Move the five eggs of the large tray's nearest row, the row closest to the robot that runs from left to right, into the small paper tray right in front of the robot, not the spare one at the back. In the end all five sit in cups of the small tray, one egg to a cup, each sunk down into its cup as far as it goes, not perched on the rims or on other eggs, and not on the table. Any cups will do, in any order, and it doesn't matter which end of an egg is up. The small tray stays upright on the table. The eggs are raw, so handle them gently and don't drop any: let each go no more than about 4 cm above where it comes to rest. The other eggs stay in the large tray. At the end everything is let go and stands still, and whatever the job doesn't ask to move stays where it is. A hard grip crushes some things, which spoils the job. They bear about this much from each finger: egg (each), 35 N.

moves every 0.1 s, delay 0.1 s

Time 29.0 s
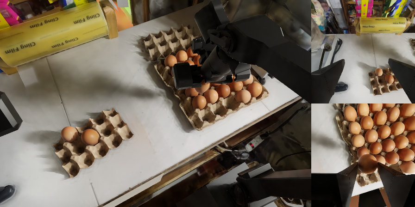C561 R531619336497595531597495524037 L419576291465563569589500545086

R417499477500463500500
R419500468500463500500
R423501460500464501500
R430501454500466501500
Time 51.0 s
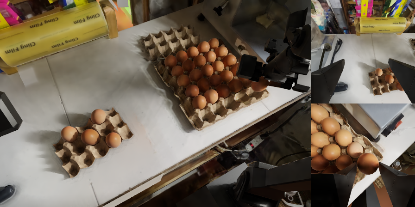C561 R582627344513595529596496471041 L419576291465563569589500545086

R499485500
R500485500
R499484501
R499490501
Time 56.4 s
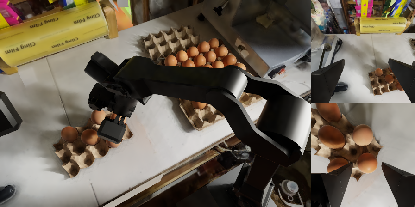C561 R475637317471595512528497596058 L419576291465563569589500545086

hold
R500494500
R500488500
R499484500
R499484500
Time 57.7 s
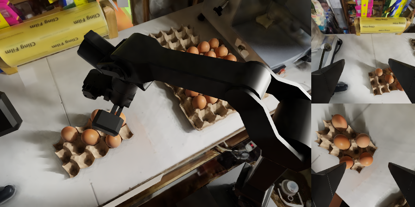C561 R475623317471595512529497596086 L419576291465563569589500545086

R502491499
R501498500
hold
hold
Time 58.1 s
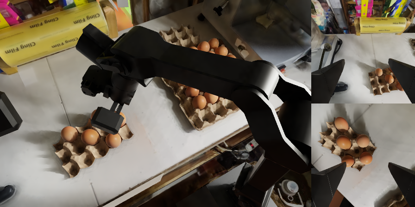C561 R476620317471595512529497596086 L419576291465563569589500545086

hold
hold
hold
hold
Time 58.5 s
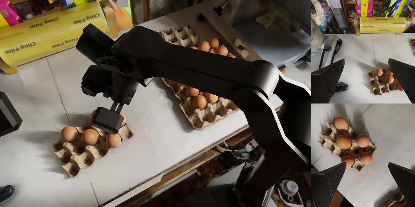C561 R476620317471595512529497596086 L419576291465563569589500545086

hold
hold
hold
hold
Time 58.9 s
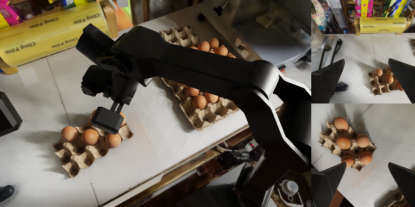C561 R476620317471595512529497596086 L419576291465563569589500545086

hold
hold
hold
hold
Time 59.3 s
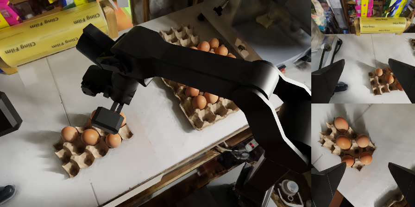C561 R476620317471595512529497596086 L419576291465563569589500545086

done
